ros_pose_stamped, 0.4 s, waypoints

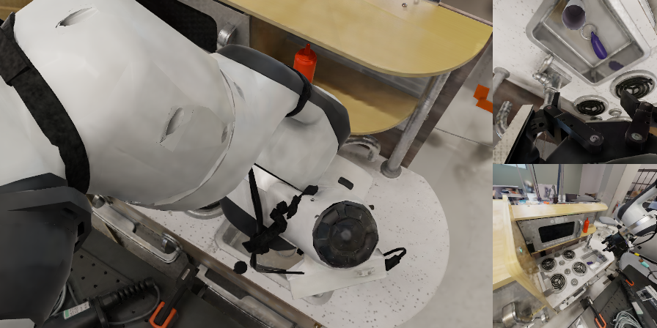R 560 -203 160, 37 28 -88, -73 68 -9, 84. Camera 232 -315 913, 40 28 -87, 57 -82 0
pose: {position: {x: 0.5599, y: -0.2032, z: 0.1597}, orientation: {x: -0.396, y: 0.886, z: 0.053, w: 0.234}}
gripper: {position: 0.0836}

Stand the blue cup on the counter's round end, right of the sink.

pose: {position: {x: 0.5507, y: -0.2603, z: 0.0322}, orientation: {x: -0.544, y: 0.834, z: 0.047, w: 0.073}}
